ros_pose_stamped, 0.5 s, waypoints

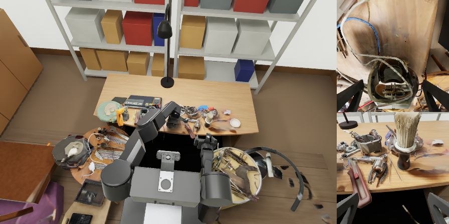R 436 -230 78, 92 0 -39, -1 -100 -3, 99. L 549 11 42, 3 19 -98, -99 14 0, 87. Camera -190 -6 1283, 56 3 -83, 9 -100 2
right_pose: {position: {x: 0.4358, y: -0.2296, z: 0.0779}, orientation: {x: -0.833, y: 0.011, z: -0.553, w: 0.009}}
right_gripper: {position: 0.0989}
left_pose: {position: {x: 0.5492, y: 0.0109, z: 0.0423}, orientation: {x: -0.654, y: 0.750, z: 0.062, w: 0.073}}
left_gripper: {position: 0.0866}

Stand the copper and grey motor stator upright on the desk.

right_pose: {position: {x: 0.4357, y: -0.2296, z: 0.0778}, orientation: {x: -0.833, y: 0.011, z: -0.553, w: 0.009}}
left_pose: {position: {x: 0.5485, y: 0.0140, z: 0.0315}, orientation: {x: -0.657, y: 0.747, z: 0.067, w: 0.076}}
left_gripper: {position: 0.0870}
